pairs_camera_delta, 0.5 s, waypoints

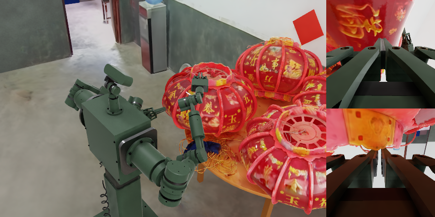R 226 -205 1837, 13 -45 88, -99 -7 11, 5. L 2 5 1923, 93 -34 -16, -36 -69 -63, 0. Base. Head 0 34. Camera 1298, 0 -83 -56

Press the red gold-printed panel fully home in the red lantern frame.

R: rotation rx=-0.1 ry=+0.0 rz=+0.1 grip=+1 | L: position x=+4 y=-1 z=+2 rotation rx=+0.1 ry=-0.1 rz=+0.0 | base forward=+0 left=+0 turn_left=+0.0 | head pan=+0.1 tilt=+0.0
